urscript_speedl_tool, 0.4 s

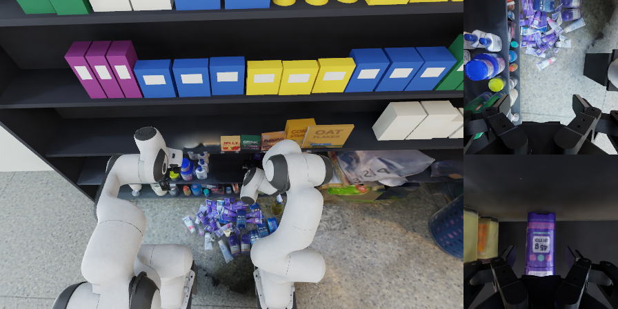R 141 1181 759, 22 33 92, -98 2 22, 68. L -275 931 497, 2 100 2, 4 2 -100, 85. Camera 1250, 0 83 56, 100 0 0

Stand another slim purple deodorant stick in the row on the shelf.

speedl(in_tool([0.022, 0.002, -0.102, 0.00, 0.00, 0.00]), a=5) # right
rq_move(50) # right
speedl(in_tool([0.000, 0.000, 0.000, 0.00, 0.00, 0.00]), a=5) # left
rq_move(0) # left
